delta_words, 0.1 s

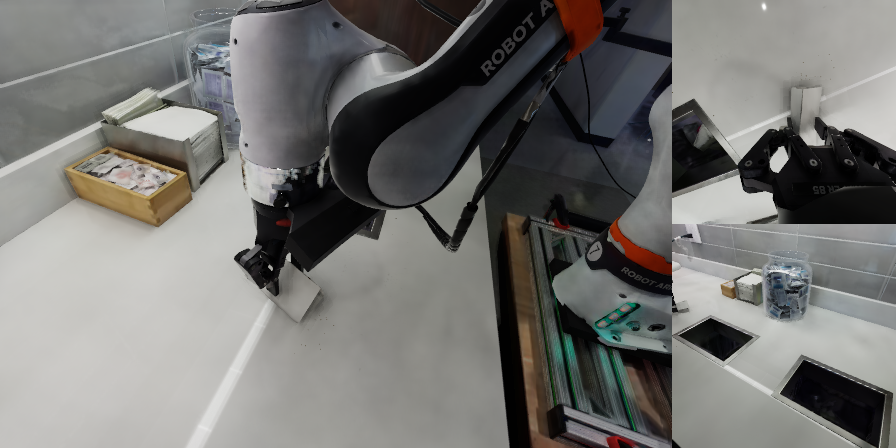R -35 388 305, 1 100 0, -65 1 -76, 45. Camera 410, 7 67 74, 99 -11 0

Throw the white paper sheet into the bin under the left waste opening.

R right 2 up 4 away 5 tipaway 0 close 41
